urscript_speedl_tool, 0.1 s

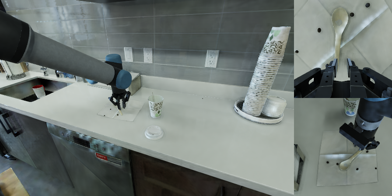R -166 443 738, 1 100 7, 85 -5 52, 20. Camera 488, -2 47 88, 100 3 0

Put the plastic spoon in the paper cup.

speedl(in_tool([-0.013, -0.040, 0.000, 0.05, -0.15, 0.24]), a=5)
rq_move(194)
